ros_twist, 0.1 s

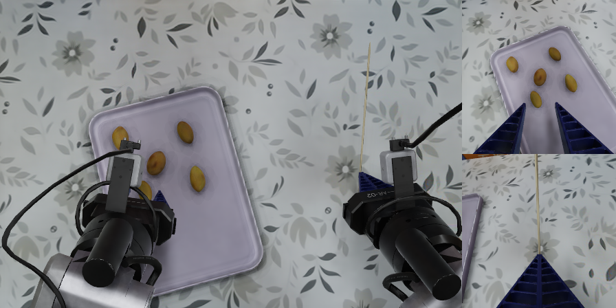R 379 -177 69, 71 23 -67, 17 -97 -15, 2. L 362 147 87, 62 -12 -78, -18 -98 1, 44. Camera 134 28 1151, 26 -1 -97, -3 -100 0

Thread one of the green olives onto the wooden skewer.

right_twist: {linear: {x: -0.028, y: -0.007, z: -0.012}, angular: {x: 0.02, y: -0.17, z: 0.04}}
right_gripper: {position: 0.000}
left_twist: {linear: {x: 0.033, y: -0.073, z: 0.004}, angular: {x: -0.09, y: 0.12, z: 0.12}}
left_gripper: {position: 0.036}
